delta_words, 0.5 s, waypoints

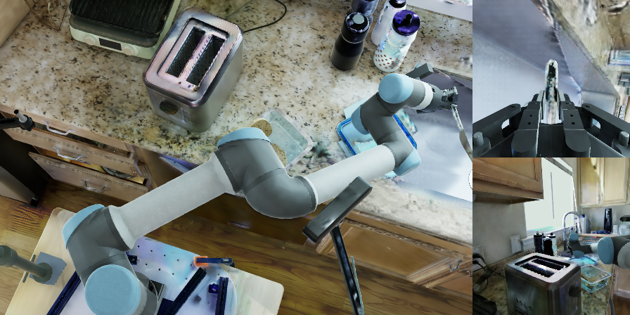R 613 1495 687, 74 66 14, 65 -75 12, 16. Camera 1508, 0 94 33, 100 0 0

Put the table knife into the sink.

R left 1 down 6 near 2 tipaway 0 close 16
